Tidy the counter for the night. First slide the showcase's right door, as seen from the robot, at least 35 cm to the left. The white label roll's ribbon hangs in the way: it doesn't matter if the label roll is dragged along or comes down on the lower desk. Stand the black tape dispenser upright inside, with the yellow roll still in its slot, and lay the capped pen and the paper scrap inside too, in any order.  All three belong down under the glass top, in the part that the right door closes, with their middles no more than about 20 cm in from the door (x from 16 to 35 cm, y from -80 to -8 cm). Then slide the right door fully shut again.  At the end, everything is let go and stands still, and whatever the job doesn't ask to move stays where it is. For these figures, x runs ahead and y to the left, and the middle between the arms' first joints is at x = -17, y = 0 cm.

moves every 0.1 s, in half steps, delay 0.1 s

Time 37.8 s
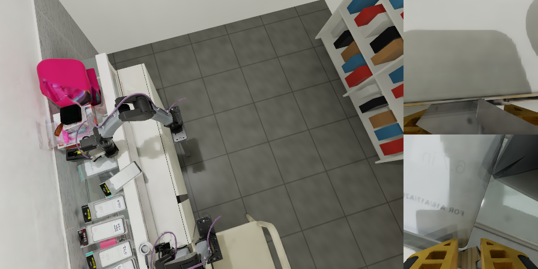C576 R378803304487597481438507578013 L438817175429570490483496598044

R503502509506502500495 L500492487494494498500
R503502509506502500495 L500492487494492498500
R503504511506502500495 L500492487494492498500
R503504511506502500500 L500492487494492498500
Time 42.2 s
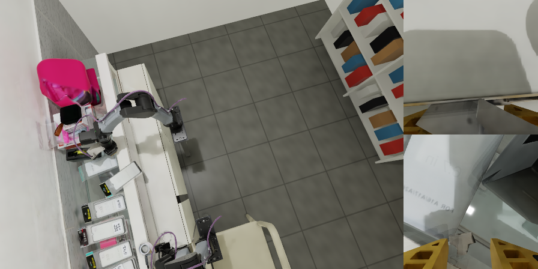C576 R375802307483595475424503565032 L438817175429570490483496598044

R506516494495498496500 L502492488494494498500
R504506495 L500492487494492498500
R504508499 L500492487494492498500
R506506502 L500492487494492498500
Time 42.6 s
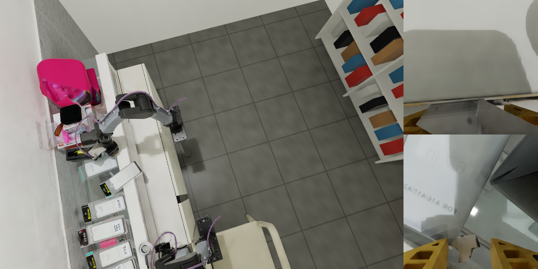C576 R375803306484595473423505564032 L438817175429570490483496598044

R506506502 L500492487494492498500
R505506504 L500492487494492498500
R504502501505500497500 L500492487494494498500
R504496501508500496500 L500492487494492498500
R501498498506500496500 L500492487494492498500
R496498499506502496500 L500492487494492498500
R494500498505502497500 L500492487494492498500
R498506499505502497500 L500492487494494498500
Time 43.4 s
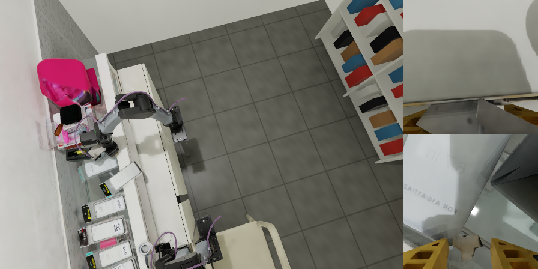C576 R375803306484595473423506564032 L438817175429570490483496598044

R500506500505502497500 L500492487494494498500
R500506500505502497500 L500492487494494498500
R500506500505502497500 L500492487494492498500
R500506500505502497500 L500492487494492498500
R500506500505502497500 L500492487494492498500
R500506500505502497500 L500492487494492498500
R500506500505502497500 L502492488494494498500
R500506500505502497500 L502492488494494498500
R500496500505502497500 L500492487494492498500
R500488500505502497500 L500492487494492498500
R498488499505502497500 L500492487494492498500
R498488499505502497500 L502492488494492498500
R496492499 L500492487494492498500
R496498499 L500492487494492498500
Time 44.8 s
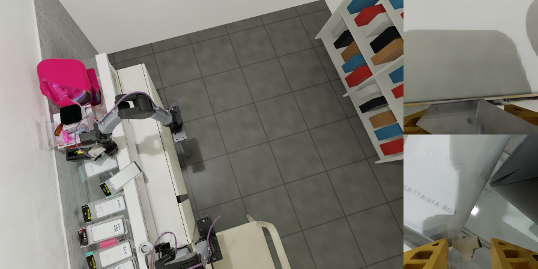C576 R375803306485595473423506564032 L438817175429570490483496598044

R496502499 L500492487494492498500
R496506499 L500492487494494498500
R498506499505502497500 L500492487494494498500
R498506499 L500492487494492498500
R498506499505502497495 L500492487494492498500
R498506499504502499495 L500492487494492498500
R500506500505502497494 L500492487494492498500
R503506499505502497494 L502492488494492498500
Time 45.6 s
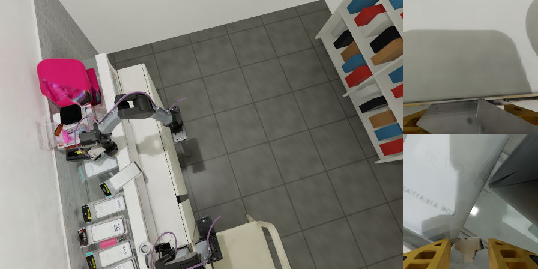C576 R375803306484595473424505564027 L438817175429570490483496598044

R503504499505500497494 L500492487494494498500
R504504499505500497494 L500492487494492498500
R505504497503500497494 L500492487494492498500
R505504497503500497494 L500492487494492498500
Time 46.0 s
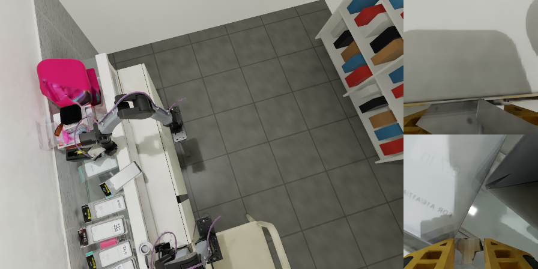C576 R374803306483595474424504564018 L438817175429570490483496598044

R507504498504500495494 L502492488494492498500
R507504498503500497494 L500492487494492498500
R505502497503500497495 L500492487494492498500
R508504501503502497495 L500492487494494498500
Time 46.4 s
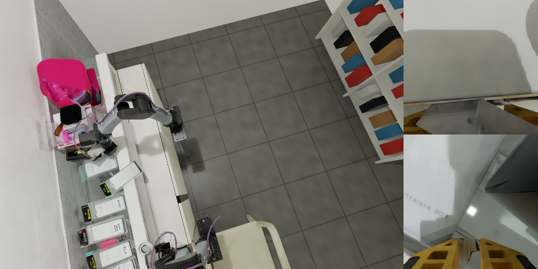C576 R374803306483595474423504564011 L438817175429570490483496598044

R508504501503502497495 L500492487494492498500
R508504502503502497495 L500492487494492498500
R508504502503502497495 L500492487494492498500
R510504503 L500492487494492498500
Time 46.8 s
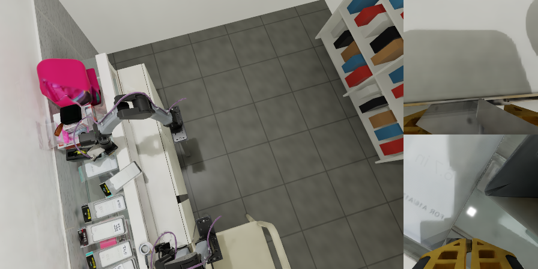C576 R373803305483595473423504564000 L438817175429570490483496598044

R510504503 L500492487494492498500
R510504503 L500492487494492498500
R510488503504502495507 L502492488494492498500
R511472504 L502492488494492498500
R526446517 L502492488494494498500
R532422531 L502492488494494498500
R524424529 L500492487494492498500
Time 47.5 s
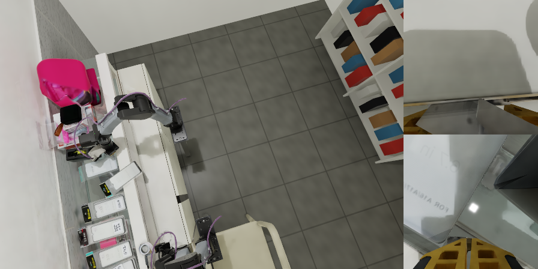C576 R377802306489596476423507564000 L438817175429570490483496598044

R508430520499502510500 L500492487494492498500
R495450515499502510500 L500492487494492498500
R491464514499502510500 L502492488494492498500
R489464513499502510500 L502492488494494498500
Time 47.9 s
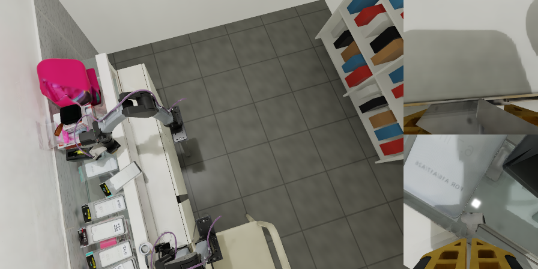C576 R380798307490597476423508564000 L438817175429570490483496598044

R486464512498502512500 L500492487494494498500
R486466510498500512500 L500492487494492498500
R489474507499500510500 L500492487494492498500
R493486502 L500492487494492498500
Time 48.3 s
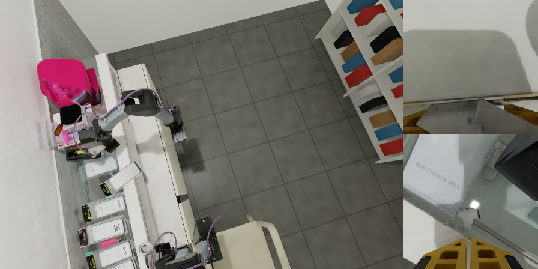C576 R379794308485596475424505565000 L438817175429570490483496598044

R496498501 L500492487494492498500
R498502499 L500492487494492498500
L502492488494494498500
R495512490495506509500 L500492487494492498500
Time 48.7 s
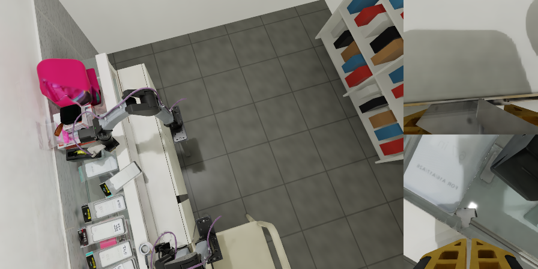C576 R379793309485596475424504564000 L438817175429570490483496598044

R492522480491512516500 L500492487494494498500
R492532472488518523500 L500492487494494498500
R482530465484522530500 L500492487494492498500
R474522464484518529500 L502492488494492498500
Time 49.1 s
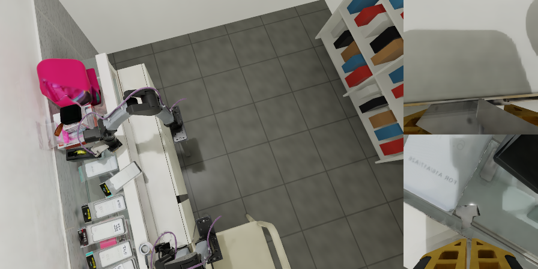C576 R381800308480595475427502568000 L438817175429570490483496598044

R468516470486514523500 L500492487494492498500
R466508476489510520500 L500492487494494498500
R476514482492506512500 L500492487494492498500
R488518486494504506500 L500492487494494498500
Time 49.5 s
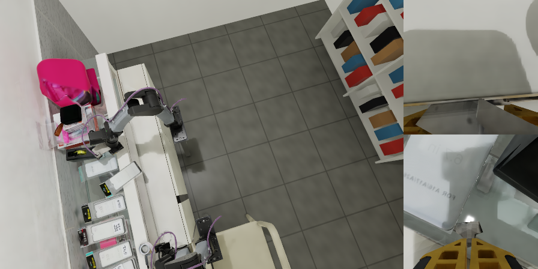C576 R378801306470591472430499571000 L438817175429570490483496598044

R494520485495504503500 L500492487494494498500
R490520492494502504500 L500492487494492498500
R486520498491502508500 L500492487494492498500
R478520503488500511500 L502492488494492498500
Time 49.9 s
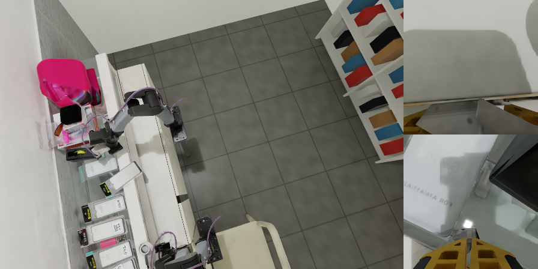C576 R377801306467590471430498571000 L438817175429570490483496598044

R473518506484498511500 L500492487494494498500
R469514505481494513500 L502492488494494498500
R471514499480492515500 L500492487494492498500
R482514490484490510500 L500492487494492498500
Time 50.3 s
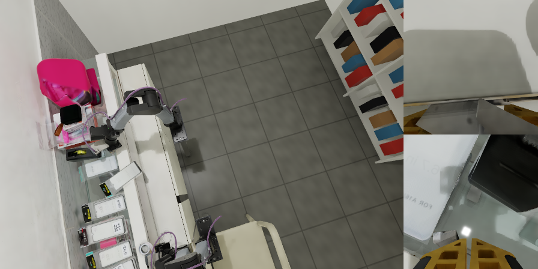C576 R373802310462586467431497572000 L438817175429570490483496598044

R490514484487492506500 L502492488494492498500
R494502481491492503500 L502492488494494498500
R497494482491494501500 L500492487494492498500
R502486482492486499520 L502492488494492498500
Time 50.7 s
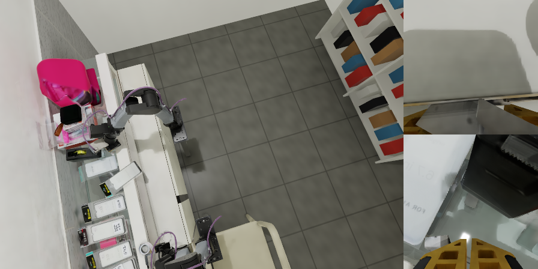C576 R372801310460585465430497571000 L438817175429570490483496598044

R504478482494480500520 L500492487494492498500
R502476482493478502530 L500492487494494498500
R497476482492478504519 L500492487494494498500
R497480484491484503510 L502492488494492498500
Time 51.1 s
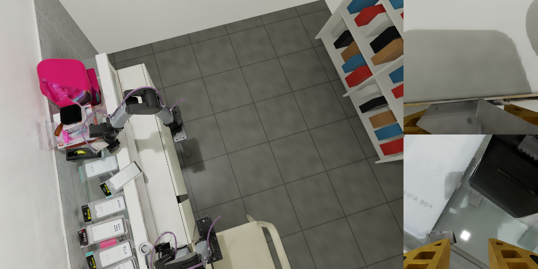C576 R374801309464586463425497566037 L438817175429570490483496598044

R495480484491488503500 L500492487494492498500
R493482483491492503500 L500492487494492498500
R491482482491494503500 L502492488494492498500
R490482484492494504500 L500492487494492498500
